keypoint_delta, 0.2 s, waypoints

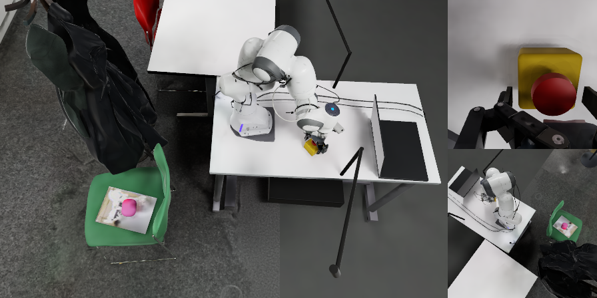R 447 1546 805, -3 100 0, 56 2 -83, 88. Camera 1611, 0 89 46, 100 0 0

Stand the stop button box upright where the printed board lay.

R506507507511502497507499506
